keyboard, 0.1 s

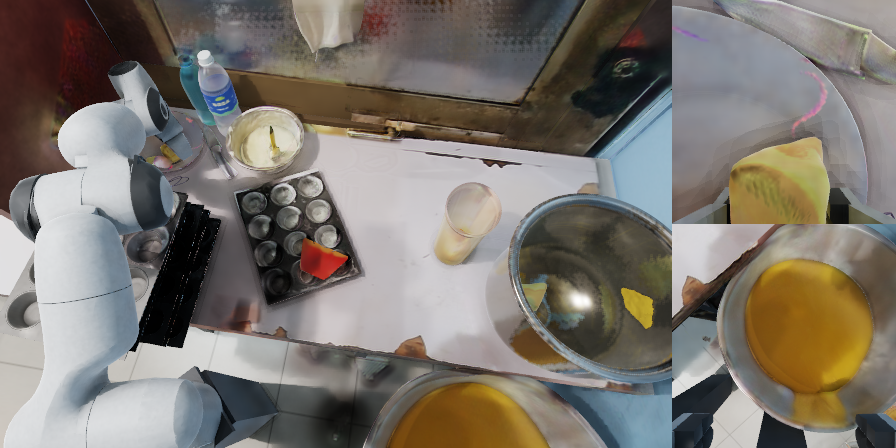R 205 650 -171, 1 100 -1, 63 -2 -78, 78. L -474 934 676, 8 99 -10, 69 -12 -71, 38. Camera 966, 0 91 42, 100 0 0

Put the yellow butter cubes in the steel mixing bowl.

L> r4 x4
